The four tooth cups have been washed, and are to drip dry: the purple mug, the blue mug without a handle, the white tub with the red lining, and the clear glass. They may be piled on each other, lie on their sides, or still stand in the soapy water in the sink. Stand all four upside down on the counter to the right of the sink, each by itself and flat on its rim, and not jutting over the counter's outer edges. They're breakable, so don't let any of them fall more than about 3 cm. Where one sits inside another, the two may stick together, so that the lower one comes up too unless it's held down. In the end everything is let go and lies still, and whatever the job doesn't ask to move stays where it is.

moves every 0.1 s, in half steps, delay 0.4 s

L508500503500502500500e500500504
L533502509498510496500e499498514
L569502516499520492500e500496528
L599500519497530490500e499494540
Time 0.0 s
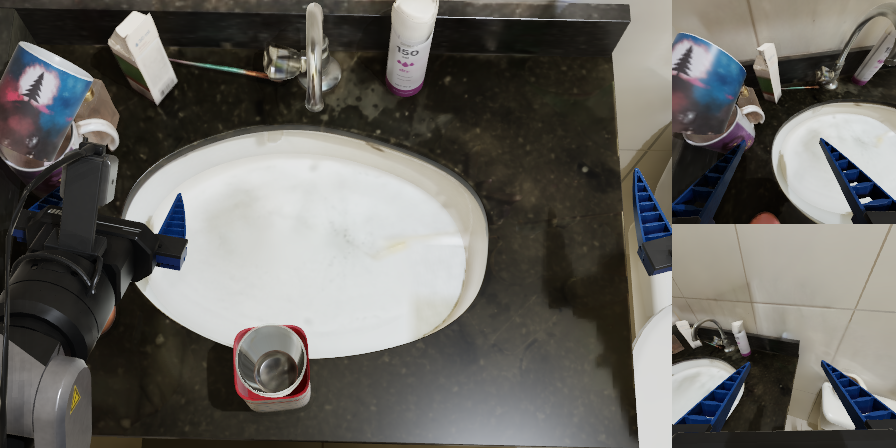C571 R580688331477528593597499525101e573713225 L448719336514558580598502481101e431715230

L625498517495538488500e499490554
L643494513495544488500e498486564
L658490502493550485500e500480572
L662486488491554487500e503474579
L659484476489554489500e505466583
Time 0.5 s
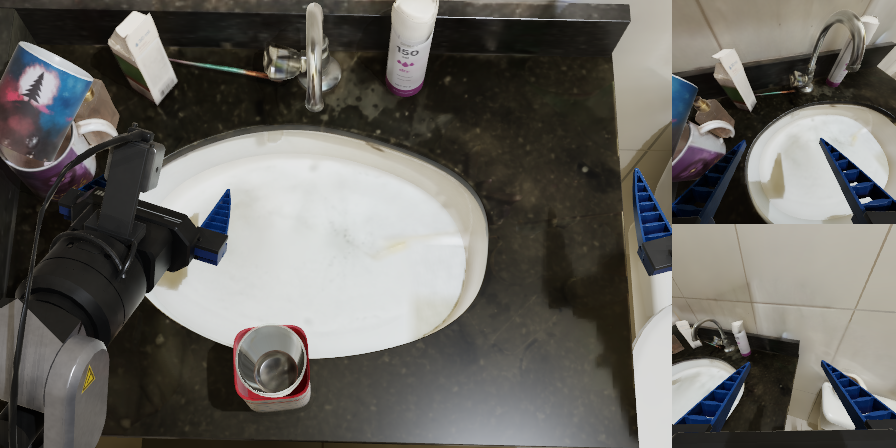C571 R580688331477528593597499525101e573713225 L472718340539558572590492458101e431713240

L650482465487552489500e507458585
L634480457485552491500e509452585
L614480456484548495500e511444583
L596478458482542496500e511438579
L578476461480536498500e514432573
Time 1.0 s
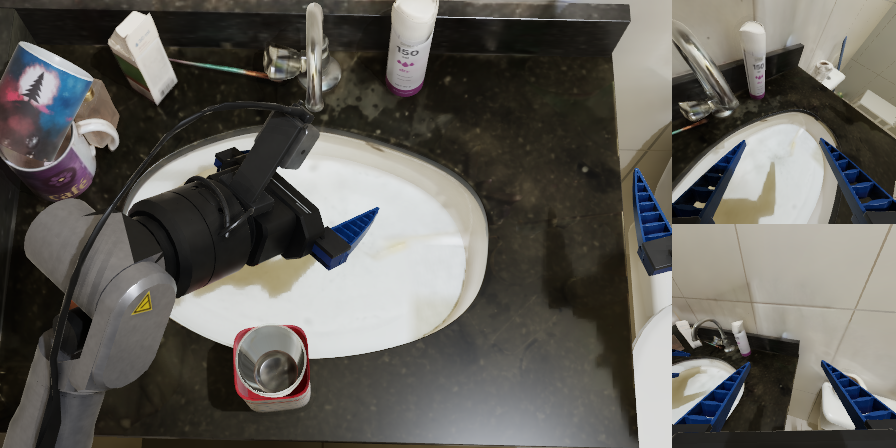C571 R580688331477528593597499525101e573713225 L509715335571556542562477425101e432706257

L559472471482528500500e514428567
L546466484484522501500e513428559
L533464495484516501500e516426552
L524460504486510501500e514428543
L517458514488506499500e513432535
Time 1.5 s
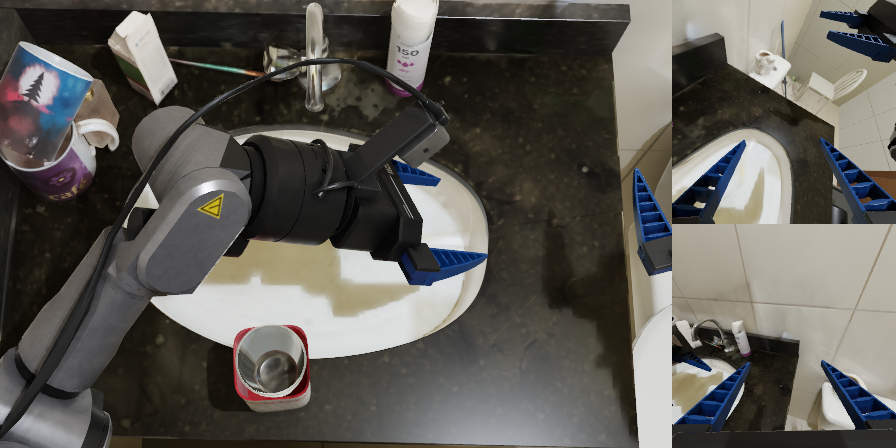C571 R580688331477528593597499525101e573713225 L534709323583556503530460414101e435690277

L512458519490502499500e514438529
L508462523492498499500e512446521
L506466521494498499500e511456515
L502474518e509468511
L501484510e503480506
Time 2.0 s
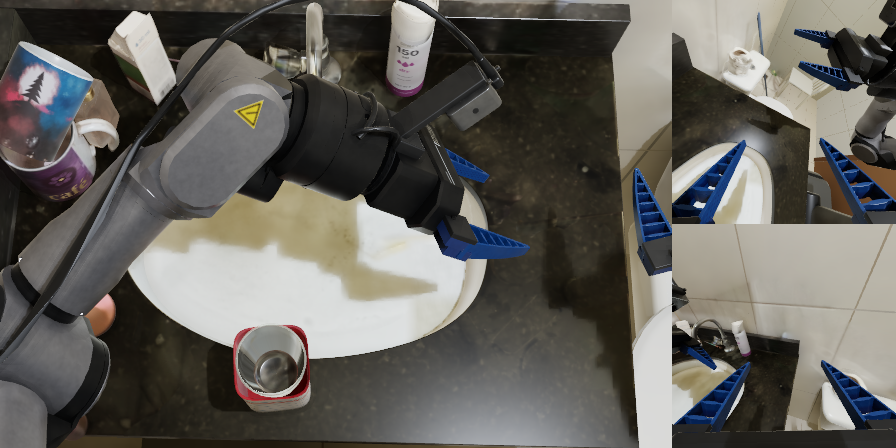C571 R580688331477528593597499525101e573713225 L540698324583554488521448417101e439674287

L500496504e500492502
hold
hold
hold
hold
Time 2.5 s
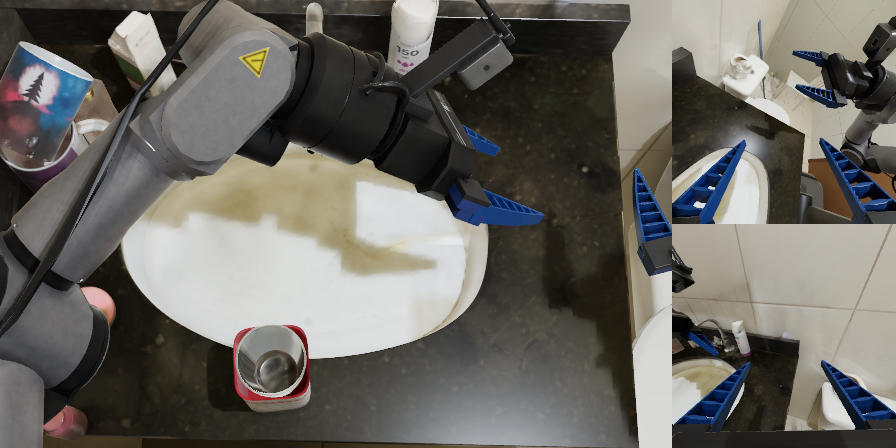C571 R580688331477528593597499525101e573713224 L541692327584553487522446419101e440666291

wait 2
R475512486500492500495
R450522474500486502495
R450526472500486504500e505498442
R448524471500484502500e518492435
R445534467498482500500
R441532467500480502500
R464520479498490502500e516488457
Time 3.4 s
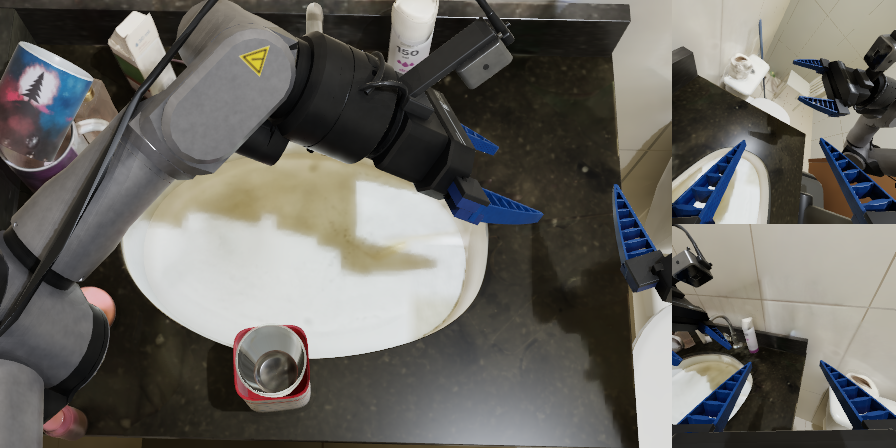C571 R572690328469526591595500532097e571713220 L541692327584553487522446419101e441666291

R466518481500488502500e528484456
R446528471500478500500
R443534467500478502500
R440530469502476502500
R440530469500472504500e522486474
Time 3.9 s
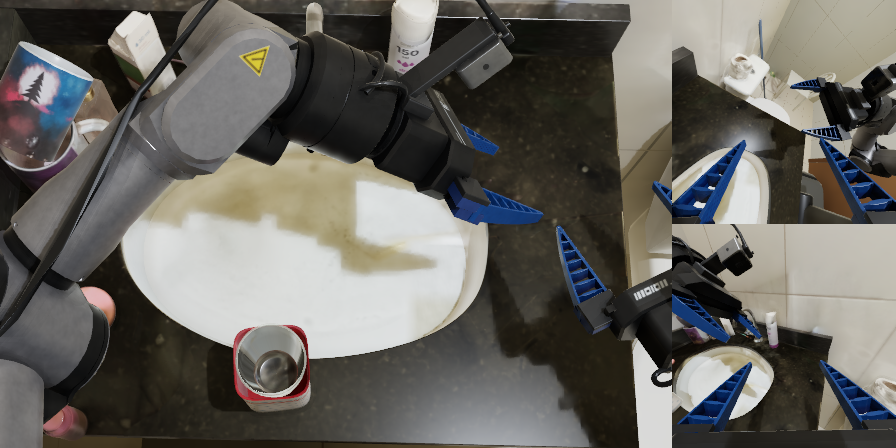C571 R559696321456525586589500546097e573711208 L541692327584553487522446419101e441666291

R452524474500478504500e530484481
R454528474500476502500
R442528471502470502500
R460520478500478502500
R458518478500476502500
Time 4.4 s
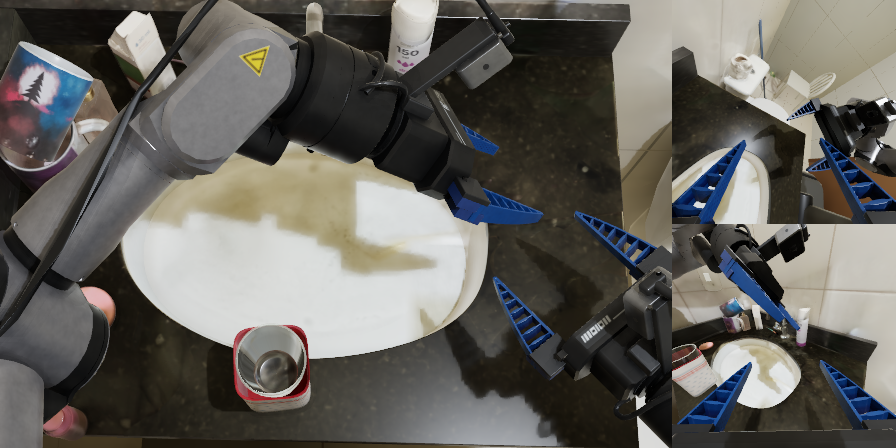C571 R545702314437523574577501564097e576709202 L541692327584553487522446419101e441666291

R444522473502468502500
R463514483500478502500e519496514
R465514485502478504500e522496520
R452520476502468504500
R446524473500464504500
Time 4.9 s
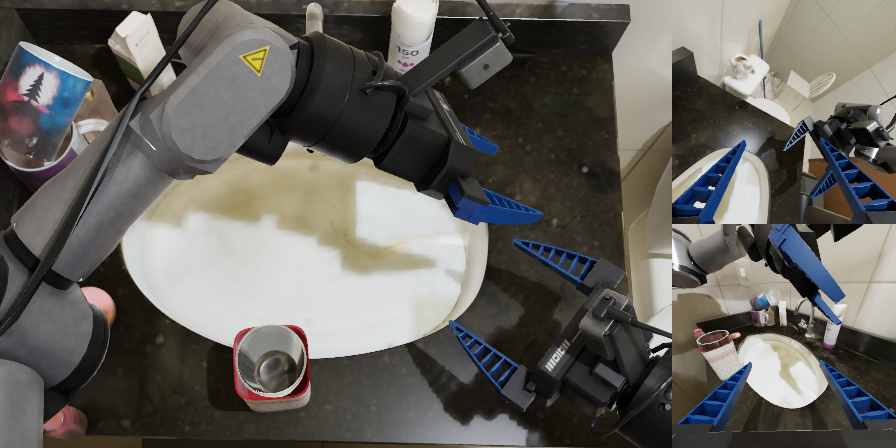C571 R532708306420521556558501582097e579709204 L541692327584553487522446419101e441666291

R448518475504464504500
R450518478504462504500e529492555
R450518478502462504500e535486561
R454522478500466502500
R456518480502470502500
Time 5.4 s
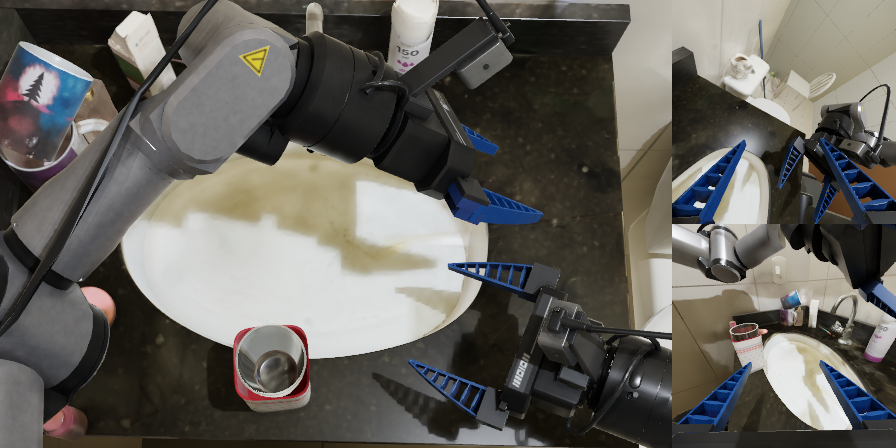C571 R520713300407517533534501594097e582708213 L541692327584553487522446419101e441666291

R463514485502476502500
R469510487502482502500e523484536
R475508490500488500500e530480529
R483514490498490496500
R485508493500492500500
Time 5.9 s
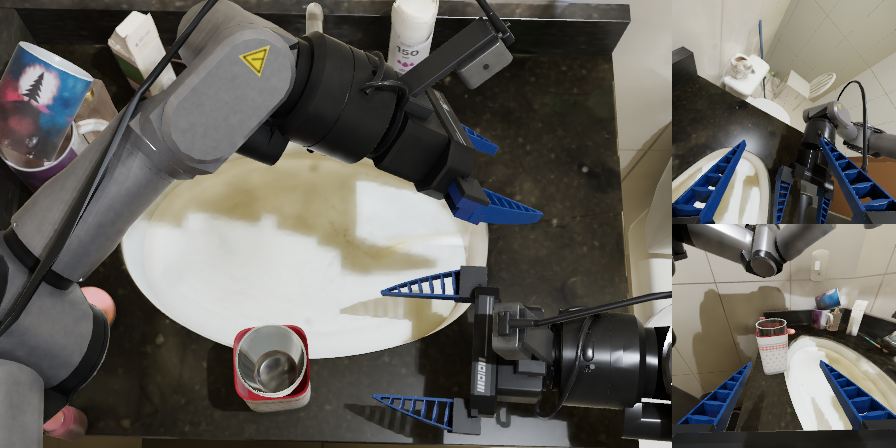C571 R509718295401514505506501600097e586707225 L541692327584553487522446419101e441666291

R486506495502492500500
R486504495500494500500e518486520
R488504495500494500500e522482520
R491510493500494498500
R490504497500494500500
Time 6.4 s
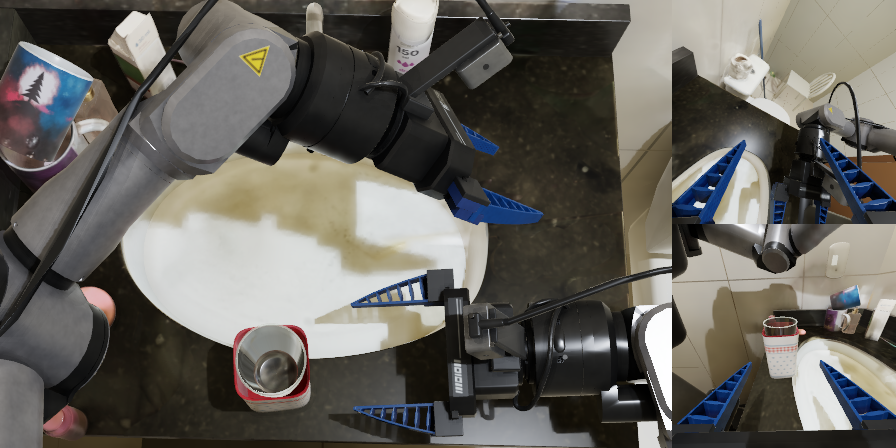C571 R504720293401513497497500600097e589705231 L541692327584553487522446419101e441666291

R494502499
Re508494505
Re510494503
hold
hold
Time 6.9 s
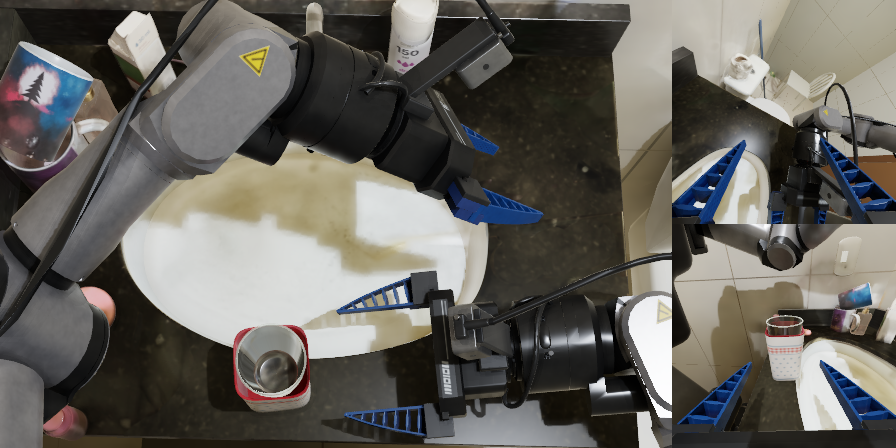C571 R502721292401514493493500600097e590703234 L541692327584553487522446419101e441666291

hold
R472504500
R446508499
R454504494
R462502497
R460504499
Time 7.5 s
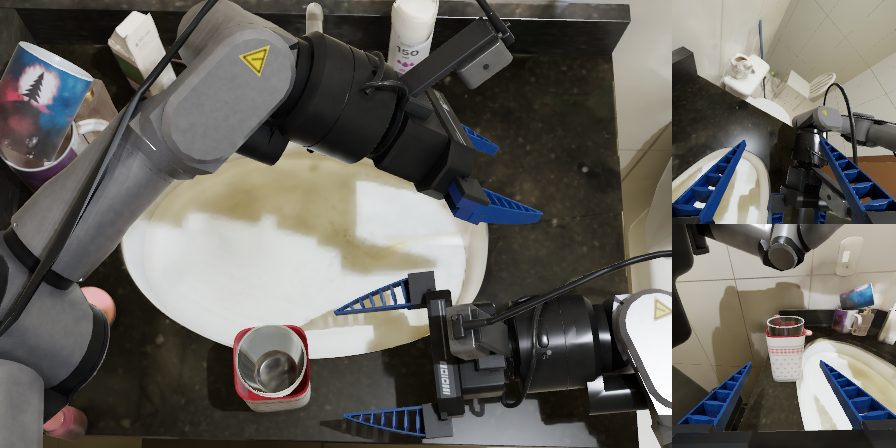C571 R500722292401514493493500600097e590703235 L541692327584553487522446419101e441666291

R460504497502500502500
R468504495
R478502496
R482502498
R482502498
